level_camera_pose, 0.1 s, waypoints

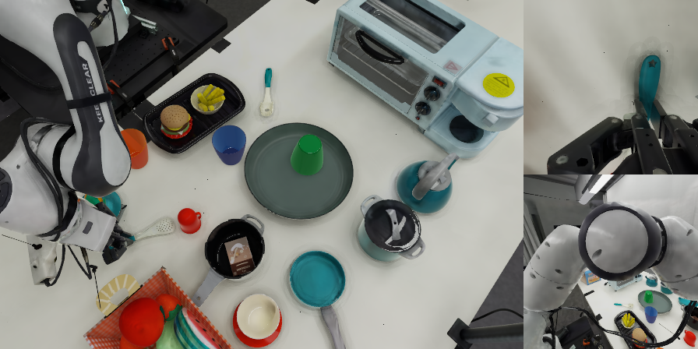R -293 841 270, 23 97 11, -40 -1 92, 12. Camera 857, 0 89 45, 100 0 0
R427710317523597511460499592012

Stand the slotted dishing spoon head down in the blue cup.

R427704317523597510460500592000
